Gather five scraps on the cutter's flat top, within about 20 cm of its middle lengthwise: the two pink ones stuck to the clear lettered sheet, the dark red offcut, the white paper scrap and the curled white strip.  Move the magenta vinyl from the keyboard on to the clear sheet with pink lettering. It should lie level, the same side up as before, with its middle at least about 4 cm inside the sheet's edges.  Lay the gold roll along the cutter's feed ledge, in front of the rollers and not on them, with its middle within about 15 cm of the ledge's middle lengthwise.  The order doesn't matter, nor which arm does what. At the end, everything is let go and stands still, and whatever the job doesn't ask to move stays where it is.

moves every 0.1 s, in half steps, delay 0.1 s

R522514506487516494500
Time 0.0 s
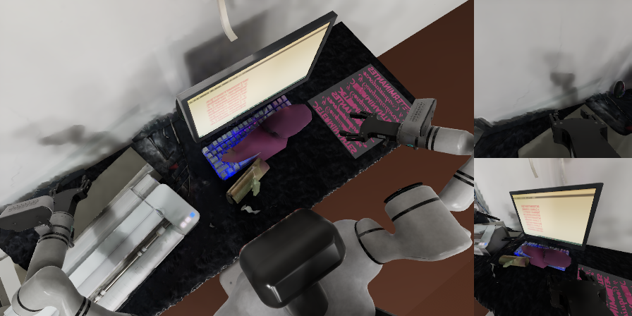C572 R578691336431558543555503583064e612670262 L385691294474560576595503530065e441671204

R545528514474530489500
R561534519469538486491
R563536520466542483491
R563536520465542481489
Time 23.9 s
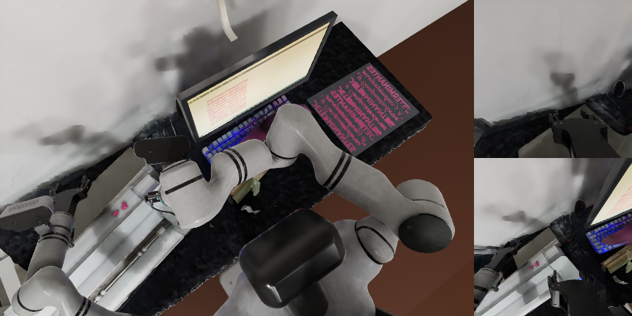C572 R456677283469594514594528518063e520622297 L385691294474560576595503530064e441671204

R576558568484558495500
R574568571484558495500
R577576578484558495500
R575576580486560496500
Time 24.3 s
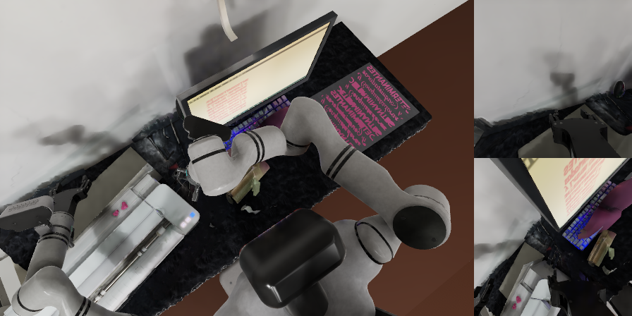C572 R470688296478597514593525475063e529633305 L385691294474560576595503530064e441671204

R574576578487560494500
R572574573485558493500
R567568567485560493500
R564562563485560493500
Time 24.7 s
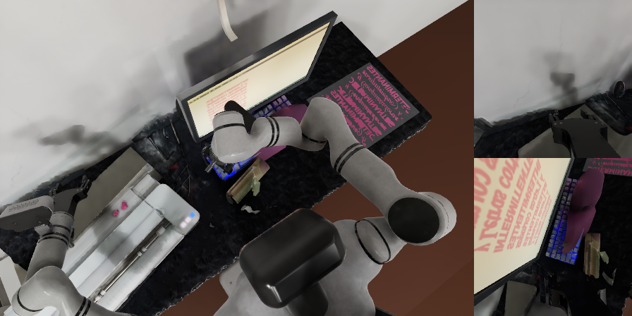C572 R485703311487598512574518435063e541644311 L385691294474560576595503530064e441671204

R552546549486558492500e530512512
R545534537485558491500e515500507
R522516518491532495500
R509506505497508498500
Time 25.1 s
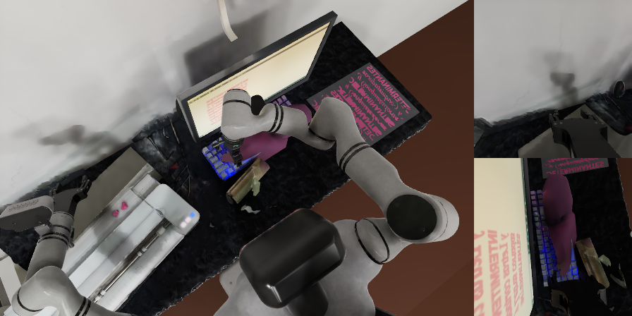C572 R494711320496600506544507410063e547647313 L385691294474560576595503530064e441671204

hold
hold
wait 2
R502520501
R502542504
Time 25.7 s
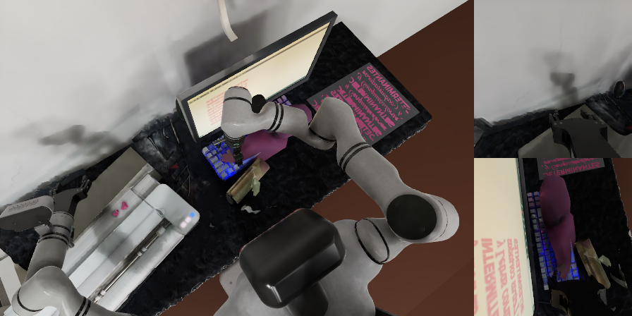C572 R495712321496600505542506410063e547647313 L385691294474560576595503530064e441671204

R505546503
R502538501
R500532500
R503530499
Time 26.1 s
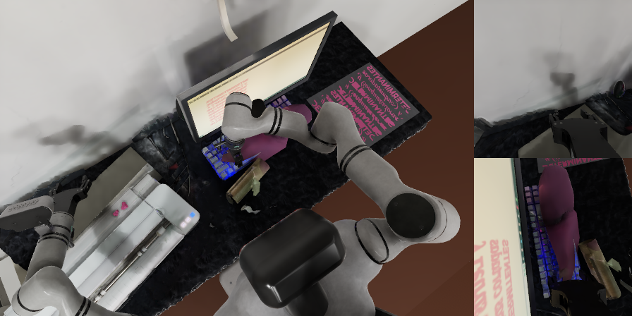C572 R495720322496600505542506410063e548650312 L385691294474560576595503530064e441671204

R503518499501498498460
R501508498501500498460
R499502497500500500460
R499502497500500500460
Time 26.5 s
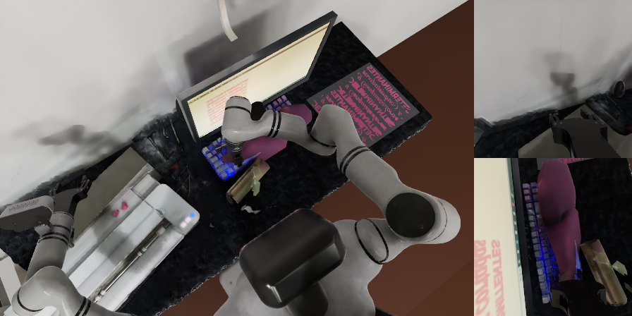C572 R495723322496600505543506410053e549652311 L385691294474560576595503530064e441671204

R499502497500500500460
R501502498500500500460
hold
hold
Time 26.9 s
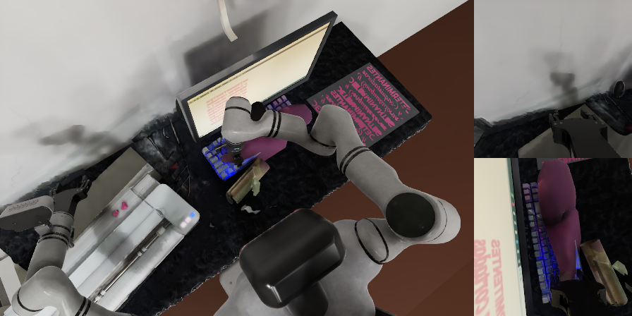C572 R495723322496600506543507410052e549652311 L385691294474560576595503530064e441671204

hold
hold
R501474498
R501448498
R500428507
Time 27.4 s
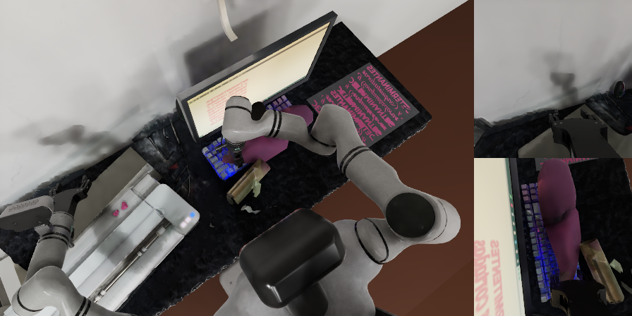C572 R496720321497600505542505410052e549651312 L385691294474560576595503530064e441671204

R504426509
R534448521
R564470530501498498490
R603494542
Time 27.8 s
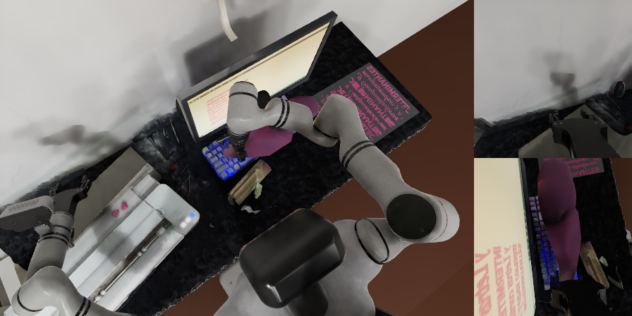C572 R499709323496600505543506410052e551646315 L385691294474560576595503530064e441671204

R618502549498500499490
R629512554
R627516553499504497490
R627520550e617490502
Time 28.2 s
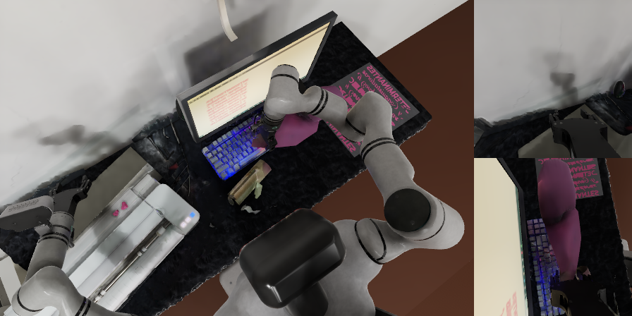C572 R522710331497600503545504411052e571649318 L385691294474560576595503530064e441671204

R626520552498502499490e615484493
R629518554
R628520551499504497490
R628520548
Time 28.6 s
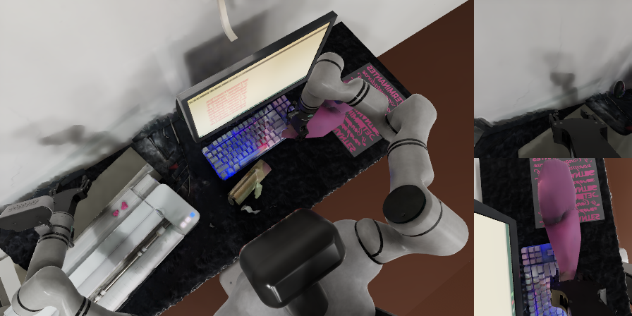C572 R547714341498600501545502411052e592647316 L385691294474560576595503530064e441671204

R627518550499502497490
R615518545
R604520541499504497490
R564538526
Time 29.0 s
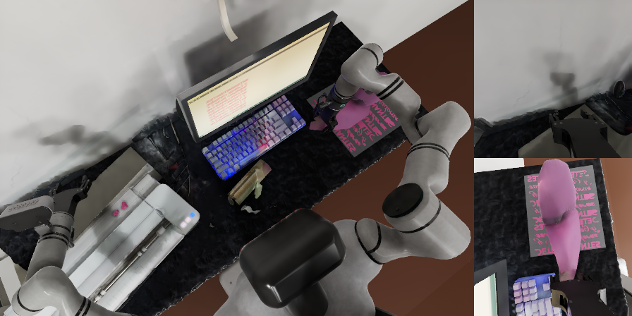C572 R570719349499600500545501411052e605645311 L385691294474560576595503530064e441671204

R531552514
R507546504
R503532502
R501514503500498500514
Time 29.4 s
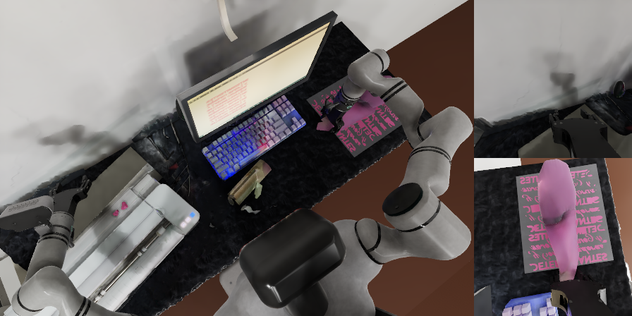C572 R576728352499600500544500410052e606647309 L385691294474560576595503530064e441671204

R502504501500498500513
R501498503500500500511e494508499
Re494508499
hold
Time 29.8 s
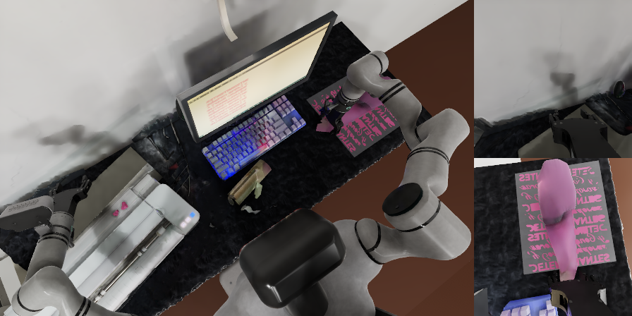C572 R576729351499600499544500410063e606648308 L385691294474560576595503530064e441671204

hold
R500498504
hold
hold
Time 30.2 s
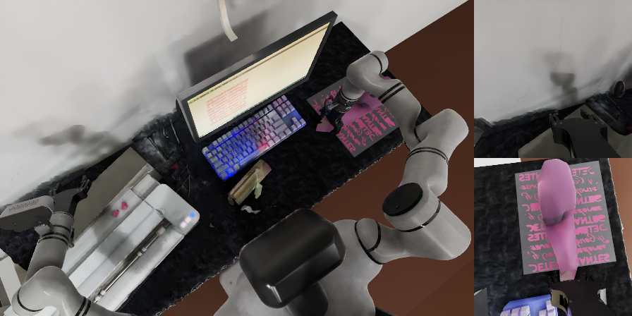C572 R576729352499600499545500410063e605649308 L385691294474560576595503530064e441671204

hold
hold
R500476500 L519482507496508510500
R502454501 L538464514494516517500
R501426503 L571442523489530529489
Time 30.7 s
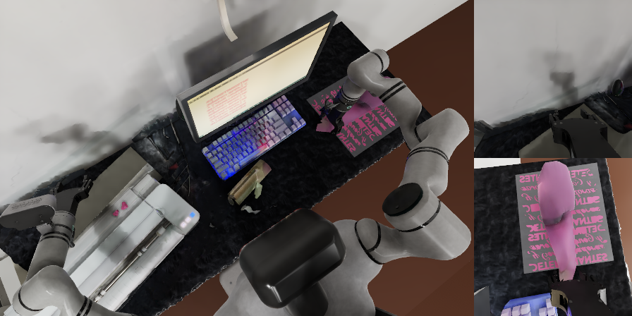C572 R576726351499600499545500410063e606647309 L388689295474560576596508526064e440671205

R502410501 L593432525484540537489
R502418504 L612432524477546537485
R502434504 L616442518473548535490
R502464501 L624456508468550529494
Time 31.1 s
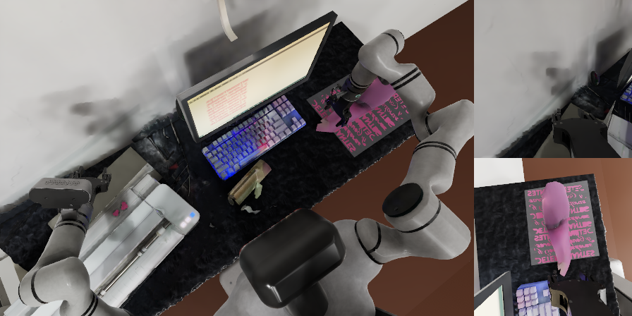C572 R576711352499600499545500410063e607641311 L408677299482565574595532496049e435665209

R501486503 L629470500463548522500
L632488488459546513500
L631504478456544506500
L628524471455542500500e497430569
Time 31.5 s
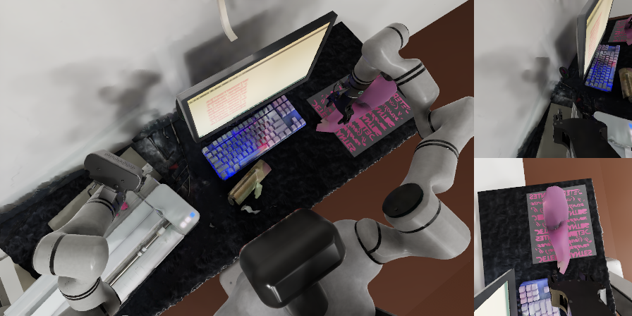C572 R576708352499600500545500411063e607639312 L435674298496582558583535456046e429652224

L628534468457542497500e506440558
L620544466463546498500
L620550469468550499500
L623560468473554498500
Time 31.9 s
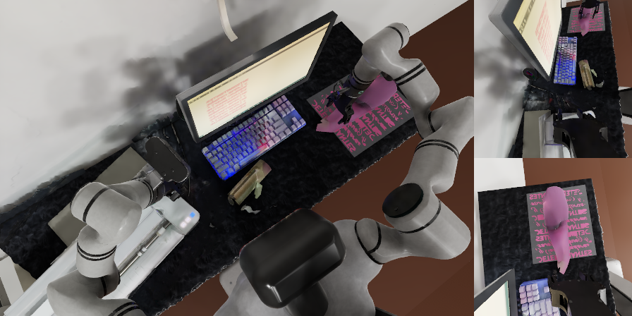C572 R576707352499600500545500411063e607639312 L460682291510595531564517425046e432642236

L623562468478556498500e531496533
L620568469483558497500e530500528
L616570473488562497500
L613574473490562496500
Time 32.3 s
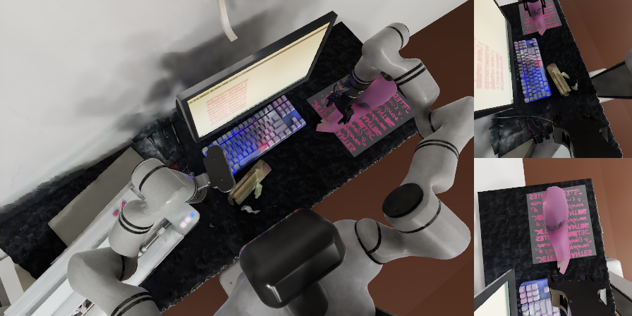C572 R576707352499600500545500410063e607639312 L484696285519598510527504404046e439644243

L612576475494562494500
L591564479496552495500
L573552481498542496500
L539528491499522497500
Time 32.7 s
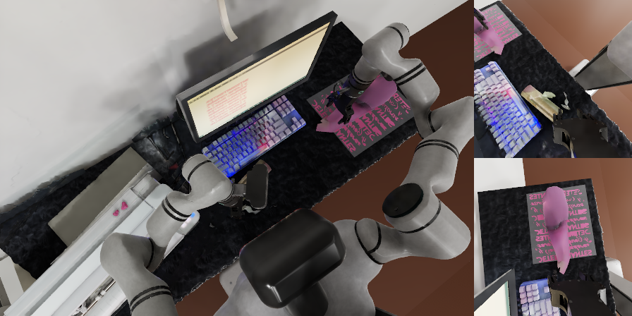C572 R576707352499600500545500410063e607639312 L503710280523597497487500401046e449649247

L514508497e501494506
L502500501e493490503
hold
hold
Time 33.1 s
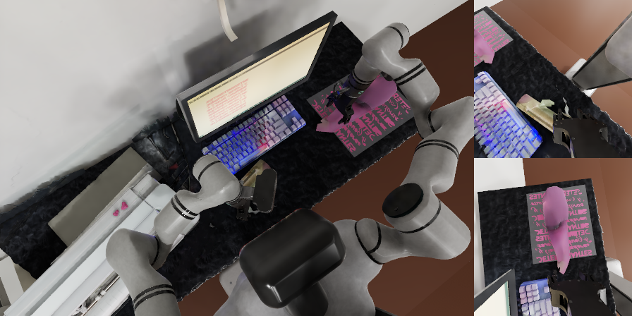C572 R576707352499600500545500410063e607639312 L507712279524597495481500402046e451649248

hold
L503532499
L510562499500502500500
L515564495
L515552495500502500500
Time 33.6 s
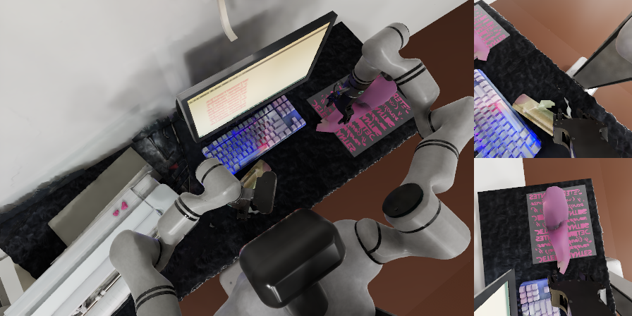C572 R576707352499600500545500410063e607639312 L507719279524597495480500402046e452652247

L512542496e500500500
L512536496e498494503
L504516500500500500460
L502504501500500500460
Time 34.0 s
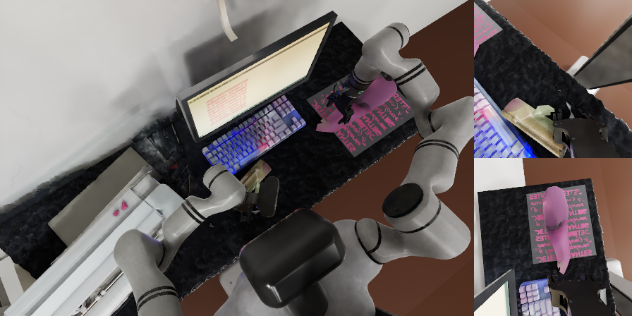C572 R576707352499600500545500410063e607639312 L509727279523597495480500402040e453653246

L502500501500502500466
L502500501500500500485
L503500499500500500485
L503500499501500498485
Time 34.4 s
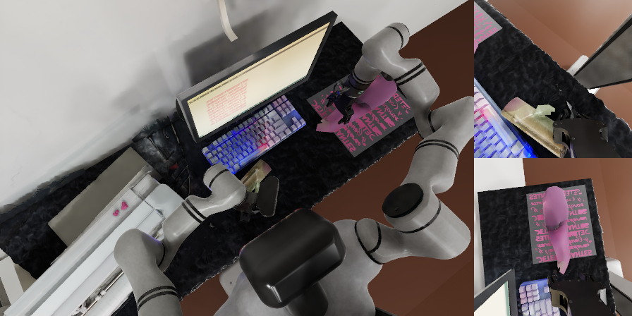C572 R576707352499600500545500410063e607639312 L509728279523597495480500402016e453653247

hold
hold
hold
hold
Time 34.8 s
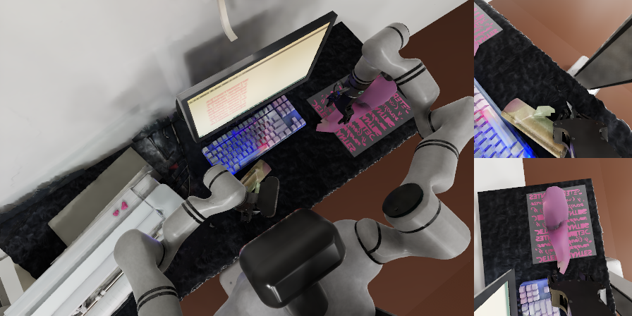C572 R576707352499600500545500410063e607639312 L510728279524597495480500402016e452653246

L498480487
L499460476
L486430466491486499490
L472410462482470498490
L443404460482462498490
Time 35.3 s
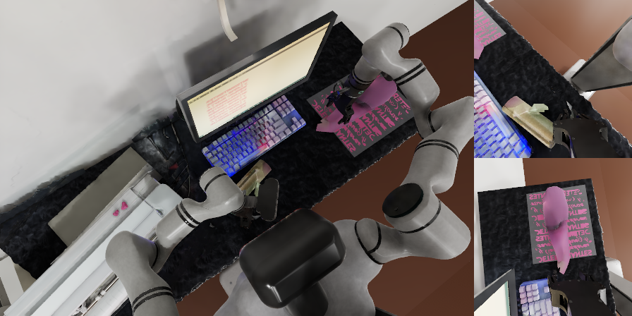C572 R576707352499600500545500410063e607639312 L508717273525597493487496401016e448650246

L420408455484458499490e427462469
L397420458488460500490e416458453
L388426464492464502490
L380434470495466504490
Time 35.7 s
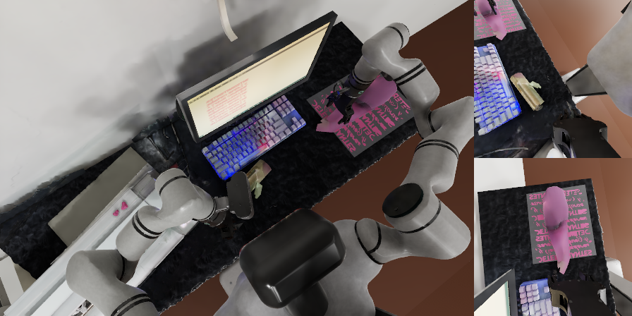C572 R576707352499600500545500410063e607639312 L492699264528595490515486402016e435643239

L378438474498470503490
L374444476500472504490
L371448477501474506490e436430409
L370452478501474506490e446424405
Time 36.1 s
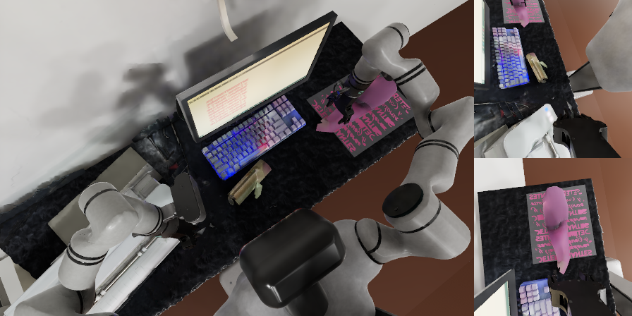C572 R576707352499600500545500410063e607639312 L468687259528596495534485407016e422634225

L368452482503472507490
L370454483504474505490
L369456480504476505490
L367460479505476508490e491440435
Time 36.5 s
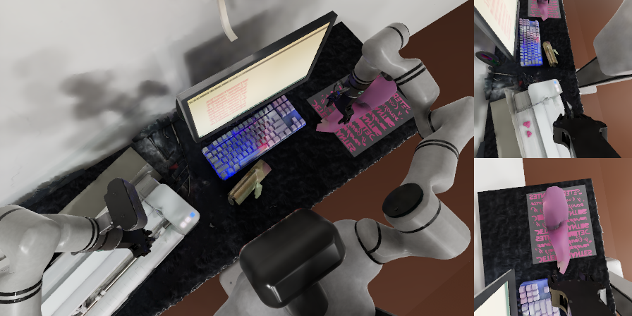C572 R576707352499600500545500410063e607639312 L442677256525597502549489413016e415622209

L368464477505478508490e495438443
L366470474506476506490
L365476471504476505490
L369492461504478505490
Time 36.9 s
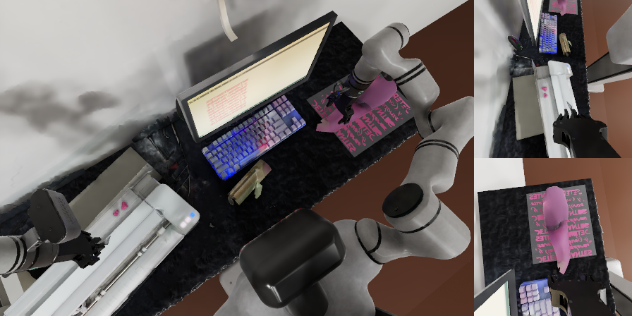C572 R576707352499600500545500410063e607639312 L415671252520598509561495421016e414613200

L375504458507480504490
L396538448506484501490
L416564441504488500490
L451576453501492498490
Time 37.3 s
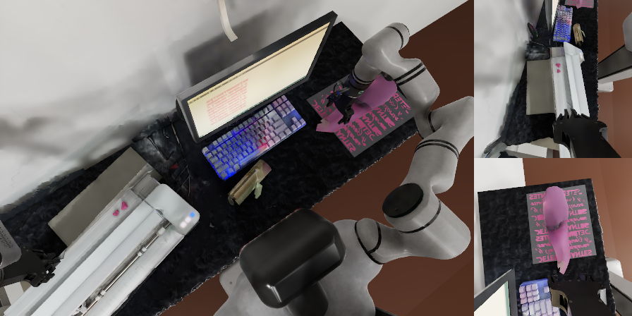C572 R576707352499600500545500410063e607639312 L391675243516597516569500427016e414612197

L479576473
L496558491
L500542496
L503520499501500498515
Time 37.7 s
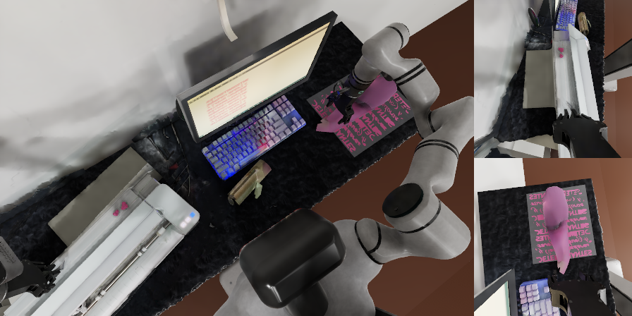C572 R576707352499600500545500410063e607639312 L386687238516597516571500430016e414618193

L503508499501500498515
L502502501503500499512
hold
hold
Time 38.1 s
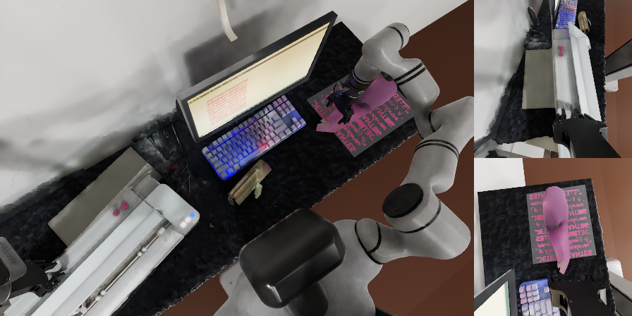C572 R576707352499600500545500410063e607639312 L387689237517597517571500430029e414619193

hold
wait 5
L496474495
L491448492
L488430493
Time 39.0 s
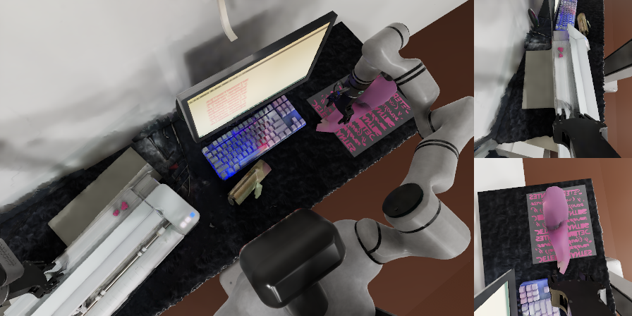C572 R576707352499600500545500410063e607639312 L386686237517597518571500430029e414617193

L488426493499498502500
L501426522501480506512
L512426552505464510512
L534444587506464509517
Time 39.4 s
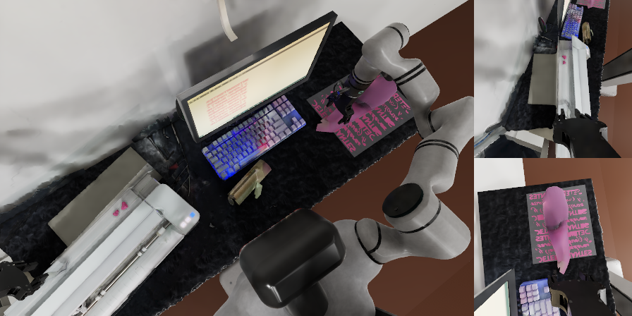C572 R576707352499600500545500410063e607639312 L386672240513597520579502438036e414610196

L545462603502462504510
L556476622503470499506
L561488625502474497500
L564496624503478495500
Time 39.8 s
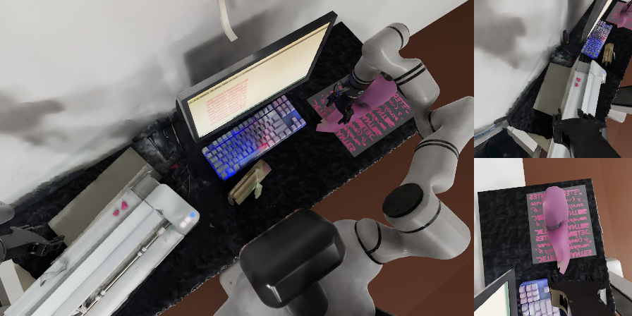C572 R576707352499600500545500410063e607639312 L395664261506597524593504463049e415608201

L566500625501480494500
L566506625501480494500
L568508626501482494500
L571514621500480493500
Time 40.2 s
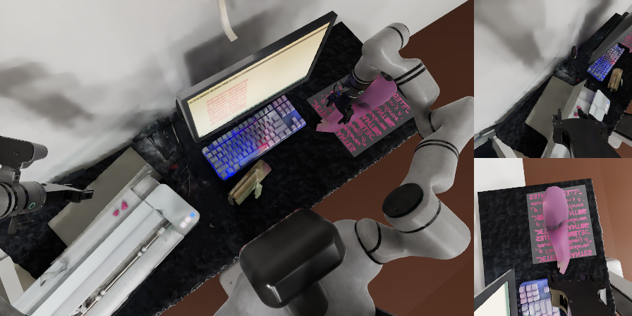C572 R576707352499600500545500410063e607639312 L407665286506596527598500480049e419609220

L575518619500476493500
L581530613499472494500
L584540608498468496500
L590558591497462498500
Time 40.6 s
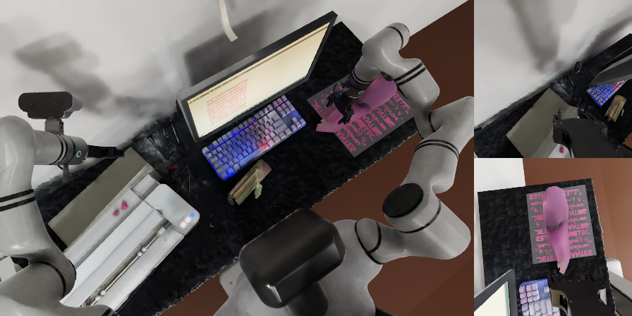C572 R576707352499600500545500410063e607639312 L422669309505596528600494502049e429610239

L594570577494456501500
L590592544490450505500
L586604520489446507500
L572612493489454510500e554568534
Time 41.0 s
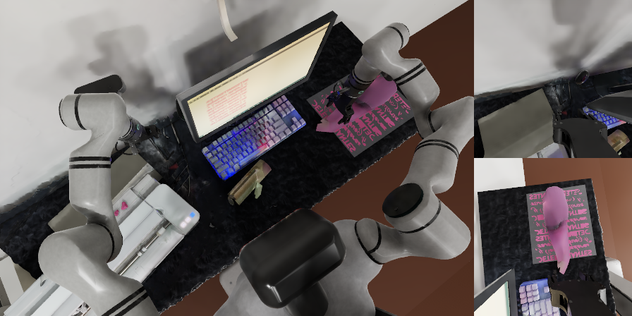C572 R576707352499600500545500410063e607639312 L439685322494597523591495540049e443616251

L558614479489460510500e552570525
L531616472491472506500
L512610477492486505500
L495598481496494502500
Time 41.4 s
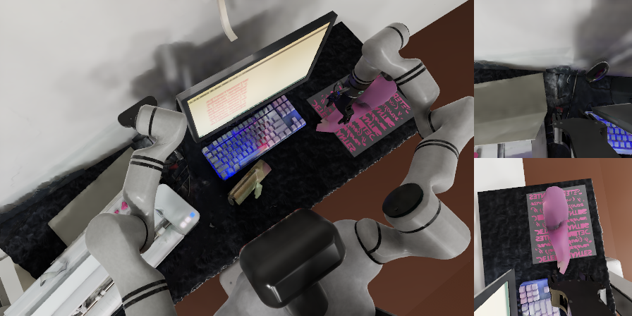C572 R576707352499600500545500410063e607639312 L448707319485598515578503563049e450629255

L492586483
L491550488
L497518493
hold
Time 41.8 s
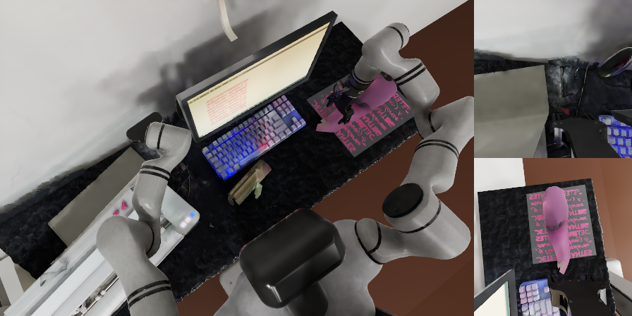C572 R576707352499600500545500410063e607639312 L447720316484598514577504564049e451637254

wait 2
L498506499
L496512500
L497512498
L495512497
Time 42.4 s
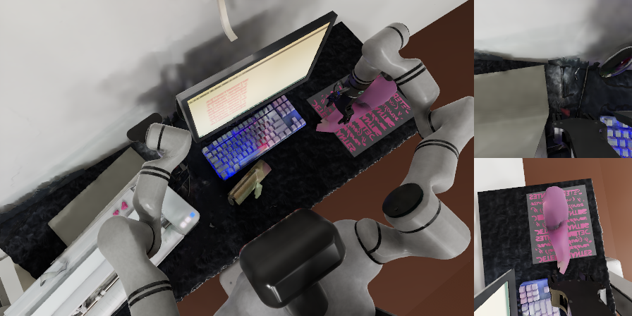C572 R576707352499600500545500410063e607639312 L447722316484598514577504564049e451637254

L497512498
L497510498
L496512500
L494514499
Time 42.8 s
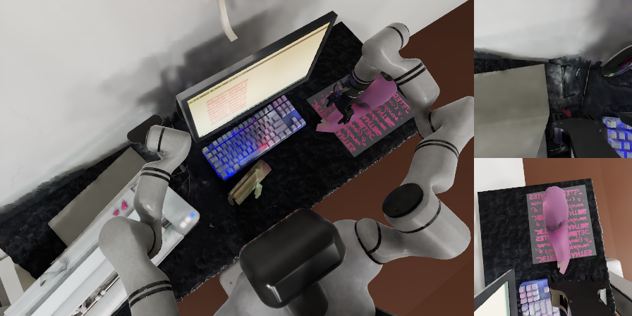C572 R576707352499600500545500410063e607639312 L446724316484598514577504564049e451638253

L497512498
L497512498
L496512500
L496510500
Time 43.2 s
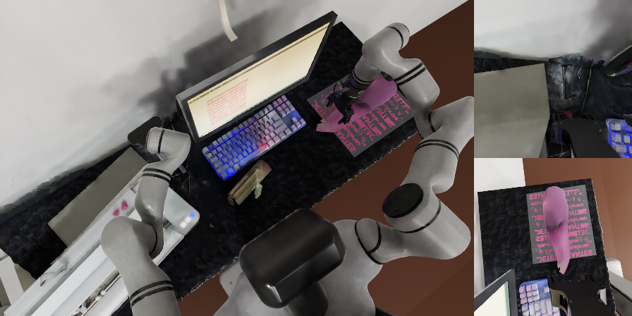C572 R576707352499600500545500410063e607639312 L446726316484598514577504564049e452639253

L497512501
L497514501
L499510502
L497510501
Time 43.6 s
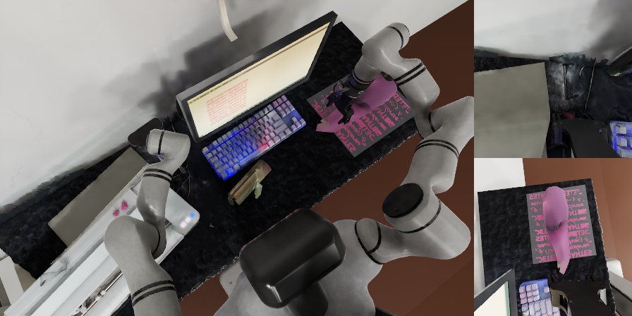C572 R576707352499600500545500410063e607639312 L445729316484598514577504564049e453640253

L499512502
L499510502
L499504502499500502460
L499500502500500500460
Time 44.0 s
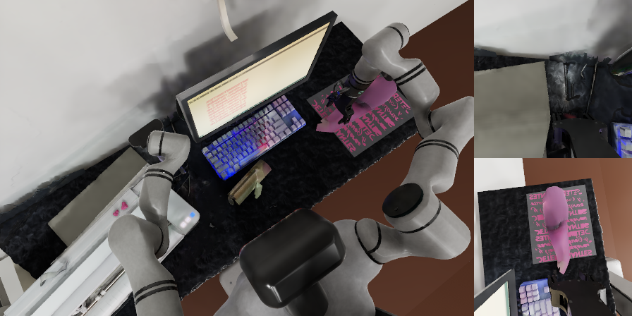C572 R576707352499600500545500410063e607639312 L444731316483598514577504564043e454641254

L502498501500502500462
L500498500500502500470
L498498499500500500470
L496500500500500500470
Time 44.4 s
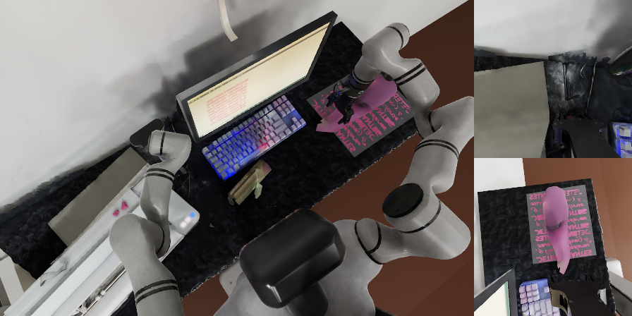C572 R576707352499600500545500410063e607639312 L445731317483598514577504564031e455641254

hold
hold
hold
hold
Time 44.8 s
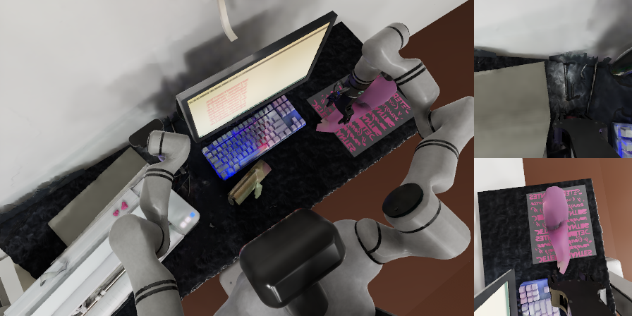C572 R576707352499600500545500410063e607639312 L444731316483598514577504564031e454640254

L495490511504500505490
L492482521508500510490
L483476532510500514490
L474476538511500516490
L478462536510500514490
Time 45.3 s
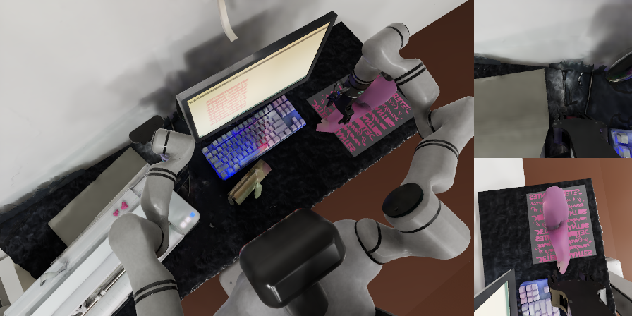C572 R576707352499600500545500410063e607639312 L442727321477595519576506564031e454639254

L489450526509502508490
L491426518505502503490
L491410511501500498490
L508388517502502485490
